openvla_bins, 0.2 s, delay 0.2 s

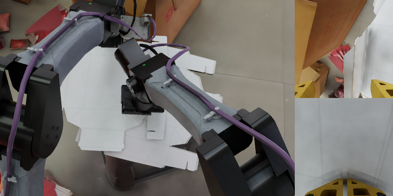R -27 28 718, -19 31 93, 98 5 18, 0. L -92 -196 756, -1 -19 98, -2 98 19, 52. Camera 700, 0 -34 -94

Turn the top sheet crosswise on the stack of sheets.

128 128 128 128 128 129 0 128 121 132 128 127 128 142
